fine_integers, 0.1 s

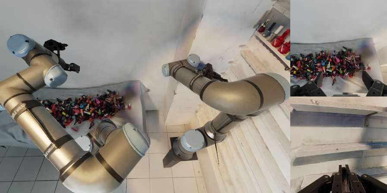R 341 -600 507, -24 -97 -8, -97 24 1, 11. L 370 366 628, 49 2 -87, -2 -100 -3, 87. Camera -188 -29 1145, 57 -4 -82, -6 -100 0
34054,-59993,50674,10810,-13741,9891,1137,37007,36634,62848,-30104,446,-7949,8740

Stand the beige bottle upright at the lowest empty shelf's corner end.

33930,-61271,50939,10470,-13649,9940,0,37009,36635,62849,-30104,446,-7950,8744
